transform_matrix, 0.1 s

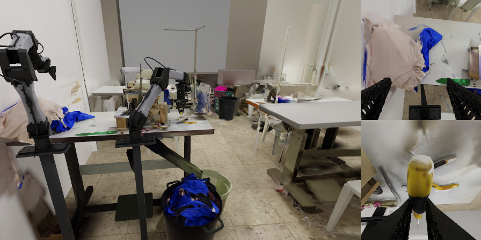R 275 -536 76, -27 5 -96, -17 -98 0, 24. L 279 259 329, 51 -2 -86, -1 -100 1, 94. Camera -947 -256 466, 92 -21 -34, -22 -98 0
right matrix: 0.948 -0.174 -0.267 0.275 -0.167 -0.985 0.049 -0.536 -0.272 -0.002 -0.962 0.076; gripper: 0.024
left matrix: 0.859 -0.010 0.512 0.279 -0.002 -1.000 -0.016 0.259 0.512 0.012 -0.859 0.329; gripper: 0.094

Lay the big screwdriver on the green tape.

right matrix: 0.986 -0.102 -0.135 0.279 -0.110 -0.992 -0.053 -0.534 -0.128 0.067 -0.989 0.131; gripper: 0.000
